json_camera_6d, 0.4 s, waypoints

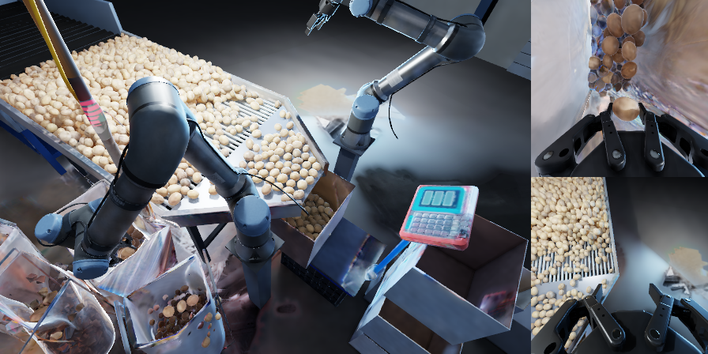R 219 -690 1202, -38 32 87, 65 -57 49, 87. L -515 289 953, 26 49 83, 49 -81 33, 50. Camera 1110, -1 -65 -76
{"right": {"position": [0.219, -0.690, 1.202], "rotation": [-0.658, -0.753, -0.006, 0.653, -0.574, 0.494], "gripper": 0.087}, "left": {"position": [-0.515, 0.289, 0.953], "rotation": [-0.834, -0.324, 0.448, 0.489, -0.809, 0.327], "gripper": 0.050}}

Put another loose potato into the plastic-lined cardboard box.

{"right": {"position": [0.219, -0.690, 1.202], "rotation": [-0.658, -0.753, -0.006, 0.653, -0.574, 0.494], "gripper": 0.087}, "left": {"position": [-0.486, 0.358, 1.075], "rotation": [-0.710, -0.476, 0.519, 0.626, -0.764, 0.155], "gripper": 0.010}}
